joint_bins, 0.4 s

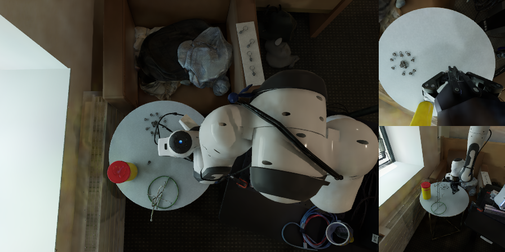R joints 4 29 2 -148 -12 177 -47, 411 61 -28, 0 0 -100, -89 45 0, 11. Camera 370 111 1011, 4 -15 -99, -96 -29 0

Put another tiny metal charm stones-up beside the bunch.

111 139 133 160 129 106 124 1
